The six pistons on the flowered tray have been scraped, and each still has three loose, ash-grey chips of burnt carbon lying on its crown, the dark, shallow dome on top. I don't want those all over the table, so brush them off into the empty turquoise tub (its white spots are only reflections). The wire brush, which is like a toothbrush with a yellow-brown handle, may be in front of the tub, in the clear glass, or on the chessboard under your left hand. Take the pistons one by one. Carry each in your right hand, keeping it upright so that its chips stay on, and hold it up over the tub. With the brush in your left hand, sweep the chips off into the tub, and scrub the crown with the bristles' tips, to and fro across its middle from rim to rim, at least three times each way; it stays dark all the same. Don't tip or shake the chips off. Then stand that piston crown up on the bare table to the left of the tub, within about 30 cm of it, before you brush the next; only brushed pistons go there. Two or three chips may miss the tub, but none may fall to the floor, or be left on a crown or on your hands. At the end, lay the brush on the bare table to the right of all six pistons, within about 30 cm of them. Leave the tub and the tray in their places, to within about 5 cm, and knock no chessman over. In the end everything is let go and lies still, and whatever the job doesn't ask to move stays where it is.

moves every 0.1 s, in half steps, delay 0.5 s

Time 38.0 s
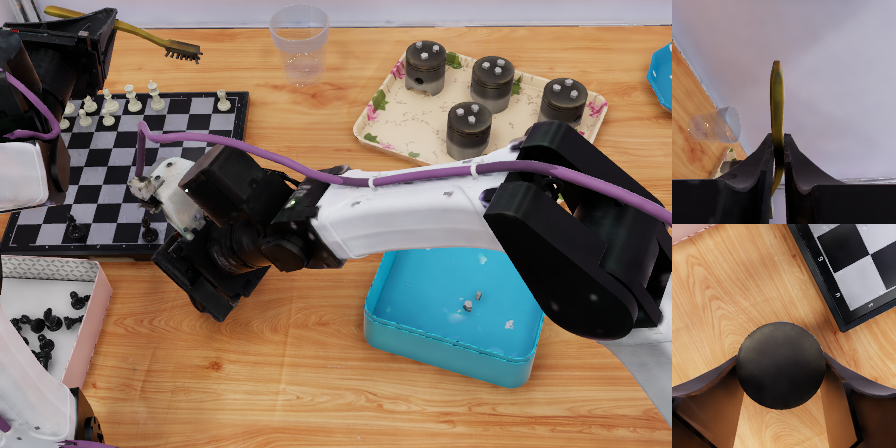C551 R454683378438571534548499588056 L427632437503500600516401499007

R506506494
R506506494498500496518
R506506496498500496518
R506504496498500496515
R496490504
R489484509504502506500
R487482511506502506500
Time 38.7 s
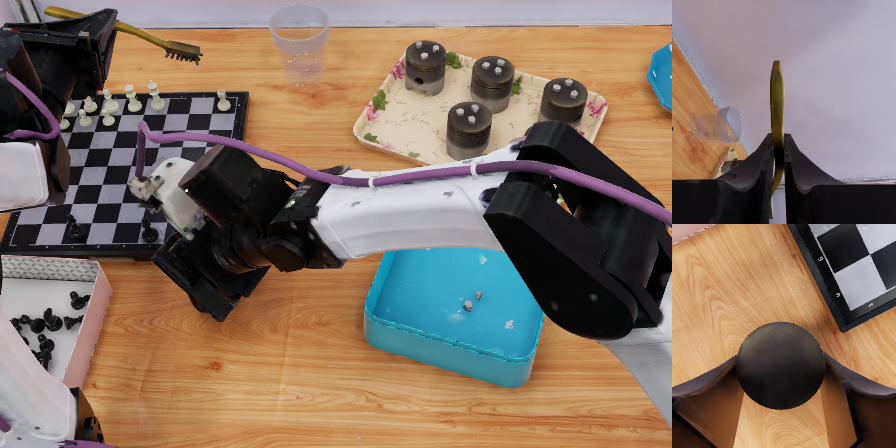C551 R454683378438571534548499588056 L427632437503500600516401499007

R487482511504502506500
R487432511504502506500
R487382509504502506500
R497338516504504506500
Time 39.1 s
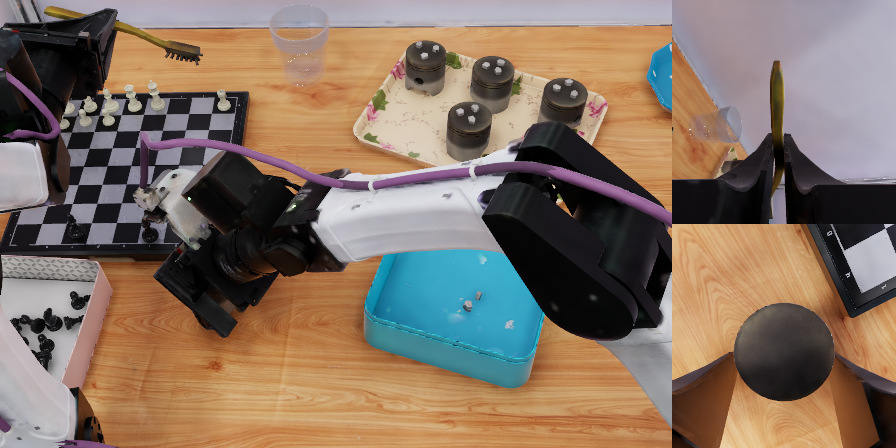C551 R456686376441574532547500588073 L427632437503500600516401499007

R511312521506504506500
R565346548506528504500
R612392577506550502500
R654450603504568500500
R675490624504580498500
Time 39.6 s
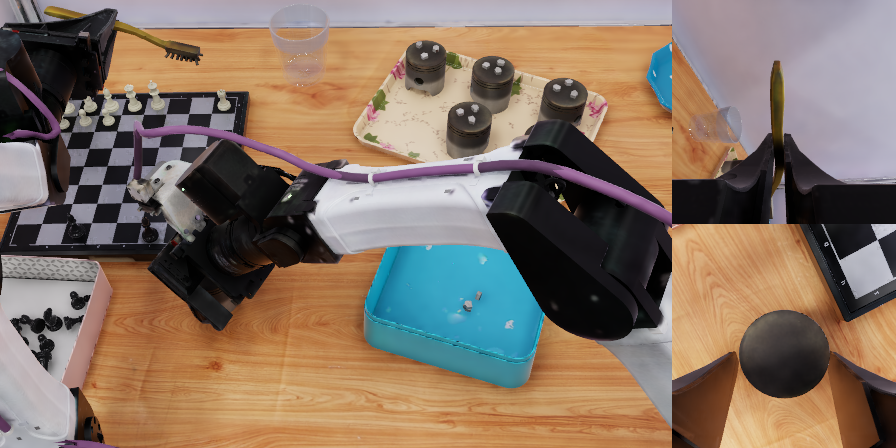C551 R455681377441574532547500588073 L427632437503500600516401499007

R675504628504584498505
R661494628510584503505
R651476627516582509505
R651468625517582511500
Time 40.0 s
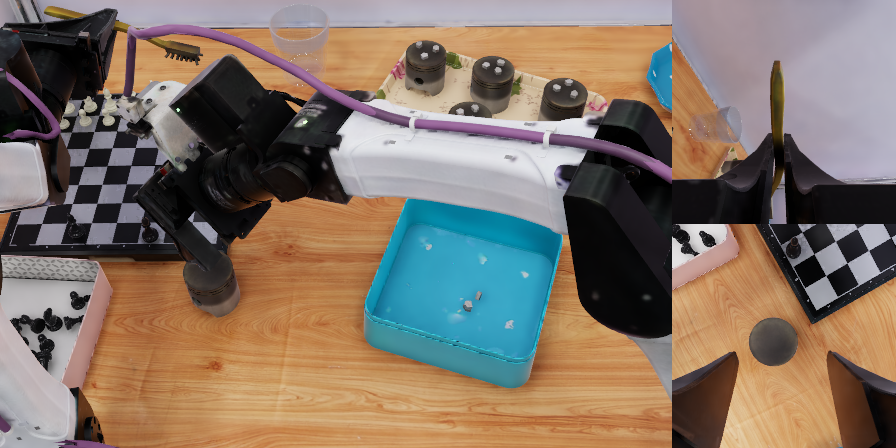C551 R459658382440569540555499584073 L427632437503500600516401499007

R655466625519584511500
R657468625520584509500
R661474622518584507500
R661476620518582505500
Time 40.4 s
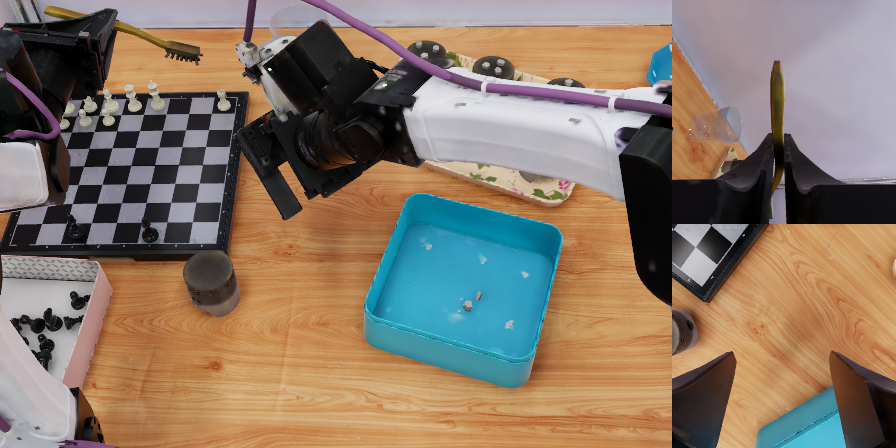C551 R485662399462573557581496558077 L427632437503500600516401499007

R648494611516578505500
R630514602514572503500
R590556565508550500500
R554582537506532498500
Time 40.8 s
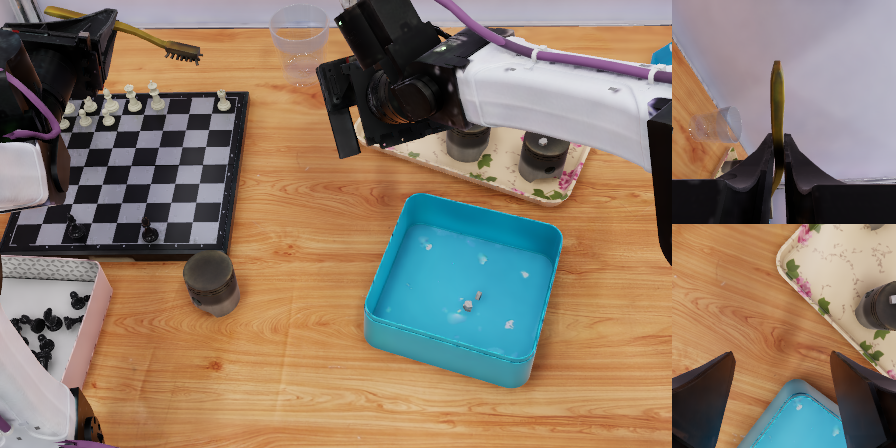C551 R507660417485569571597496525078 L427632437503500600516401499007

R527560520506518500500
R515540513506512500500
R513516513506512500500
R513508513508510498500
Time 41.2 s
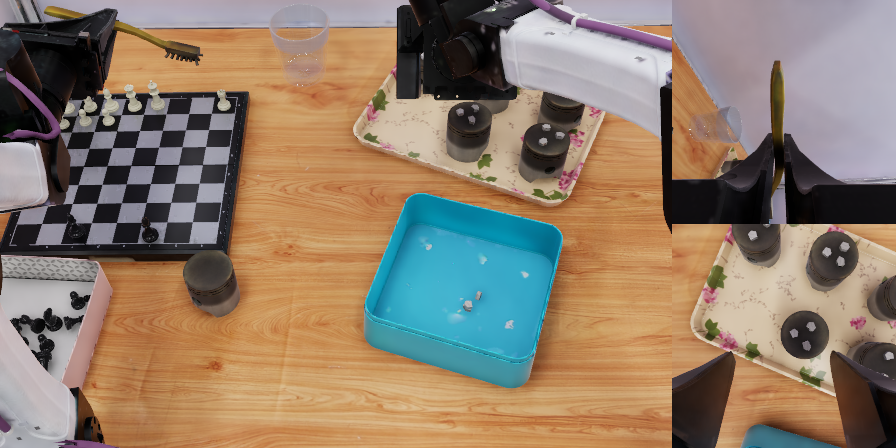C551 R527660433509564576600498490078 L427632437503500600516401499007

R516512509504510498500
R518512507504510496500
R516514505502510496500
R514514503500508496500
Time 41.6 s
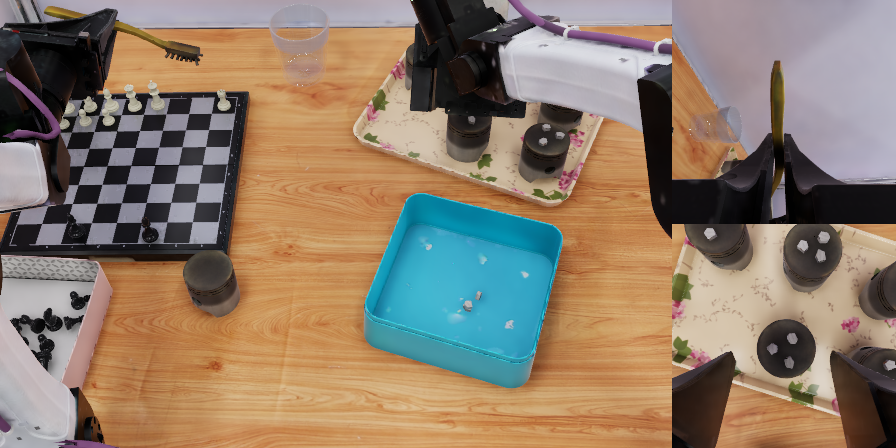C551 R531667435513564576599498484078 L427632437503500600516401499007

R510512501
R506506498
hold
hold
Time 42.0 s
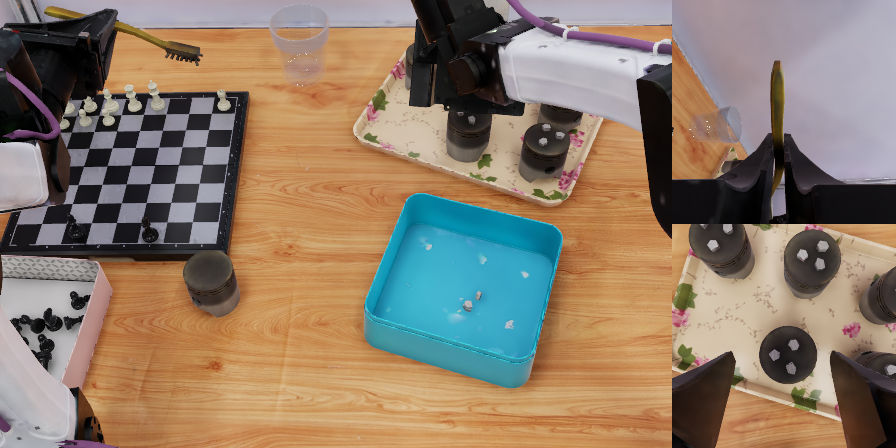C551 R531667437515562577598499482078 L427632437503500600516401499007

R498496500
R498496500
hold
hold
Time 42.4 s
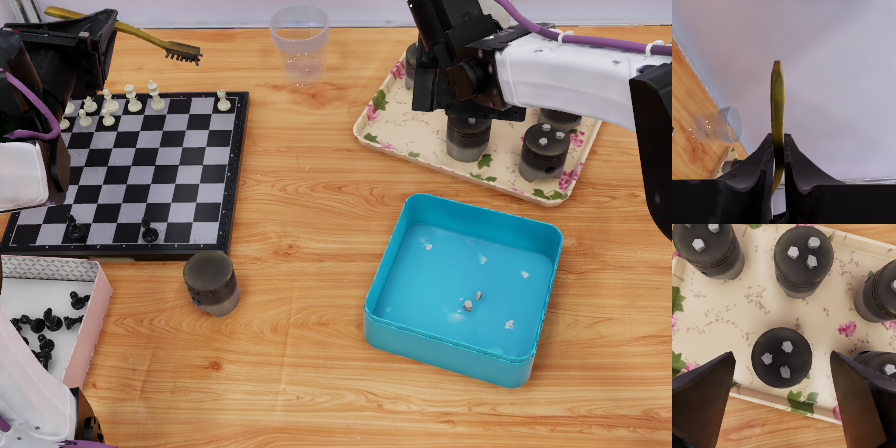C551 R533669437518562577598497479078 L427632437503500600516401499007

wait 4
R498528500
R498558500
R500578500500498502493
R500590500500498500493
R496562504500498502495
R492528508
R491504512506498504500
R491498510504498504500
R492502506
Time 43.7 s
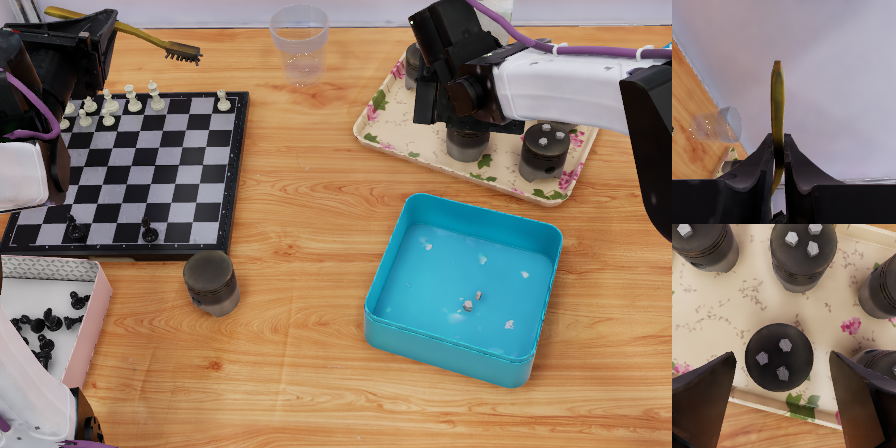C551 R533676436518562576598497479074 L427632437503500600516401499007

R494504502
R494504502
R496504502
R496504500
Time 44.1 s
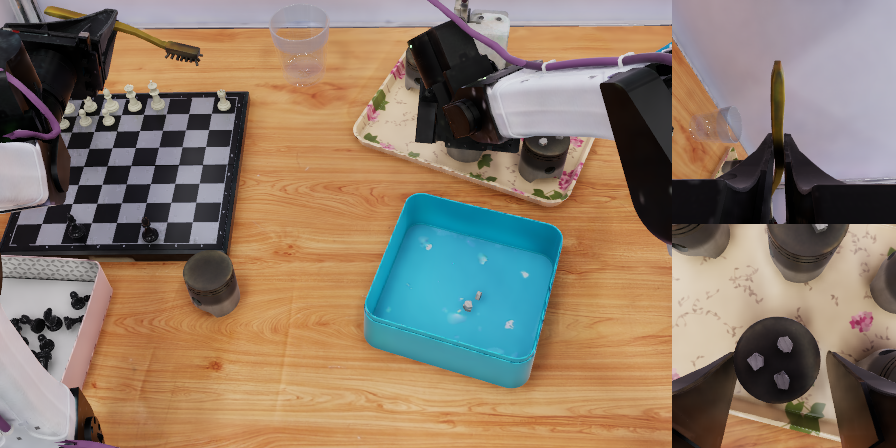C551 R533681436518562576598497479072 L427632437503500600516401499007

R498506500
R498506498
R500504500
hold
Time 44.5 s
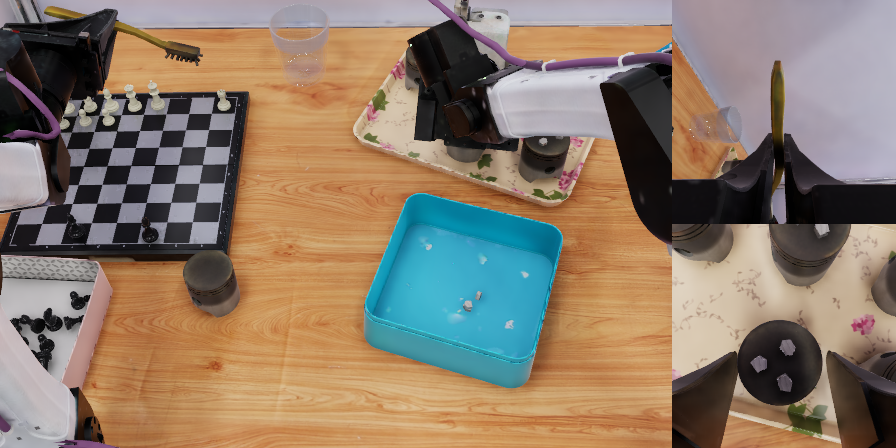C551 R533681436518562577598498479072 L427632437503500600516401499007

hold
hold
R500498500500500500489
R500498500500500500489
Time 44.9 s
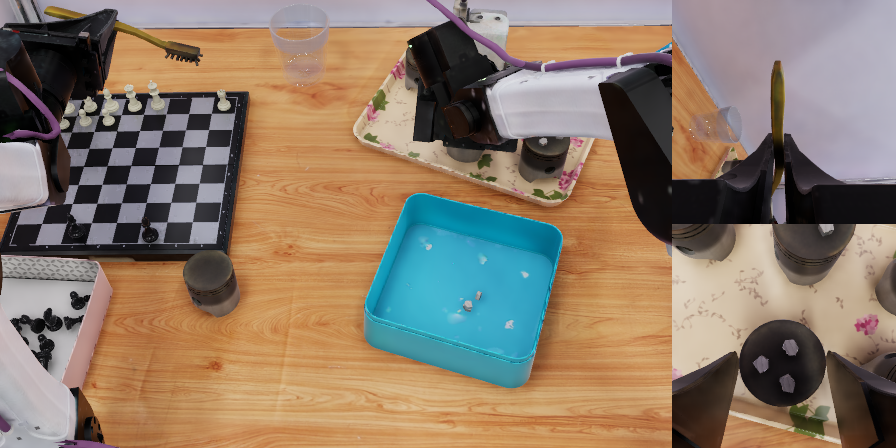C551 R532681436517562577598498480072 L427632437503500600516401499007

R500498500500500500485
R500498500500500500492
R500498500500500500482
R500498500500500500485
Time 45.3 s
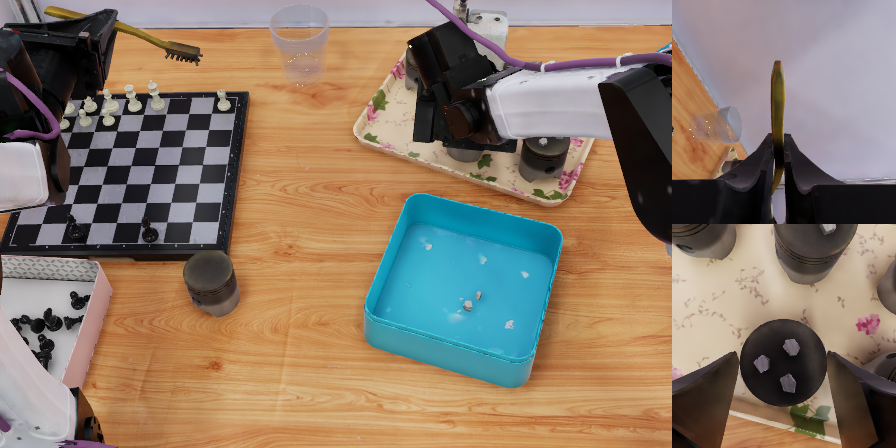C551 R532682436517562576598498480070 L427632437503500600516401499007

R500498500500500500485
R500498500500500500486
hold
R502488500
